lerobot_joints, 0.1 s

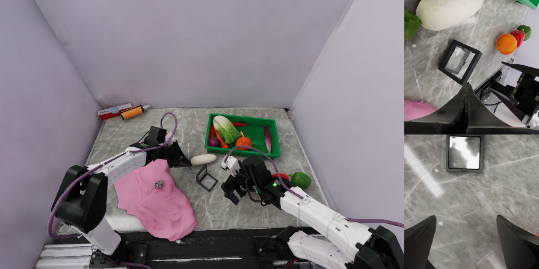R joints 32 64 36 -20 -15 -15, 222 -128 94, 42 56 -72, 80 -60 0, 84. L joints -22 100 64 -17 37 -46, 326 45 114, 23 -74 -64, 8 -64 77, 0. Camera -73 5 823, 62 -3 -79, -4 -100 1
{"right_j1.pos": 32.1, "right_j2.pos": 64.1, "right_j3.pos": 35.6, "right_j4.pos": -20.2, "right_j5.pos": -14.9, "right_j6.pos": -14.9, "right_grip.pos": 98, "left_j1.pos": -22.4, "left_j2.pos": 100.4, "left_j3.pos": 64.2, "left_j4.pos": -17.0, "left_j5.pos": 36.6, "left_j6.pos": -45.7, "left_grip.pos": 0}

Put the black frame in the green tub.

{"right_j1.pos": 36.6, "right_j2.pos": 66.9, "right_j3.pos": 31.8, "right_j4.pos": -5.9, "right_j5.pos": -11.1, "right_j6.pos": -8.2, "right_grip.pos": 99, "left_j1.pos": -22.8, "left_j2.pos": 101.0, "left_j3.pos": 63.3, "left_j4.pos": -16.9, "left_j5.pos": 38.0, "left_j6.pos": -46.2, "left_grip.pos": 0}
